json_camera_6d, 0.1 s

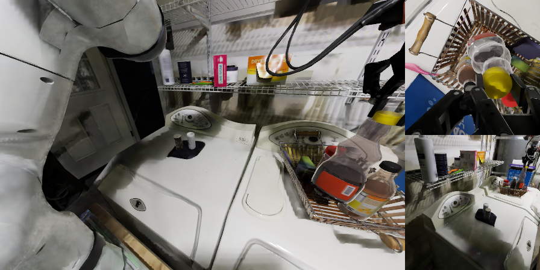R 362 -38 248, 5 85 52, -29 -49 82, 37. Camera 441, -6 -86 -51
{"arm": {"position": [0.362, -0.038, 0.248], "rotation": [-0.954, 0.194, -0.227, -0.295, -0.486, 0.823], "gripper": 0.037}}

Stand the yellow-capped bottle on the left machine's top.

{"arm": {"position": [0.336, -0.092, 0.233], "rotation": [-0.962, 0.186, -0.202, -0.268, -0.475, 0.838], "gripper": 0.000}}
